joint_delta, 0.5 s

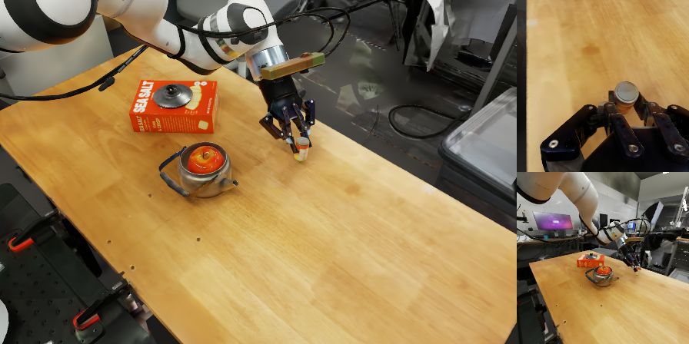R joints 23 67 -26 -66 -21 109 -58, 691 -90 49, -18 -72 -67, -97 24 1, 26. Camera 145 -503 701, 48 48 -74, 71 -71 0

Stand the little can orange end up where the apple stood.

R496524499530502481514475
